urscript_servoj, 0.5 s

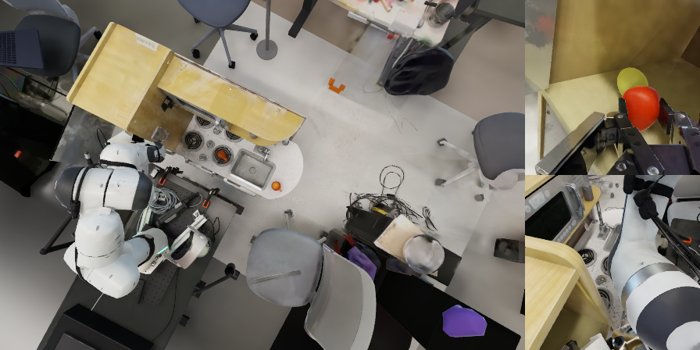R joints -5 50 36 -128 162 125 -42, 491 422 210, 66 71 -26, 75 -59 30, 37. Camera 492 -351 1275, 7 4 -100, 49 -87 0
servoj([-0.0867, 0.8646, 0.6298, -2.2409, 2.8286, 2.1748, -0.7252])
rq_move(147)

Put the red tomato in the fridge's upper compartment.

servoj([-0.0878, 0.8653, 0.6316, -2.2276, 2.8689, 2.1819, -0.7362])
rq_move(254)
